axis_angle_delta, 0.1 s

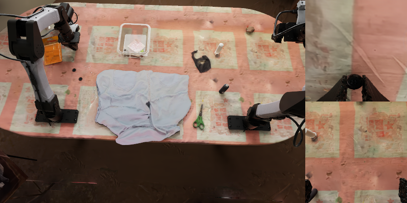R 275 -514 306, 47 -1 -88, -1 -100 1, 94. L 384 440 27, -4 0 -100, 3 -100 0, 18. Camera -266 -6 962, 35 1 -94, 4 -100 0

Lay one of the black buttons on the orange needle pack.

right position: 0.0 0.0 0.0
left position: -0.4 4.2 2.3; rotation: -0.19 -0.32 0.93 3.0; gripper: 1.5
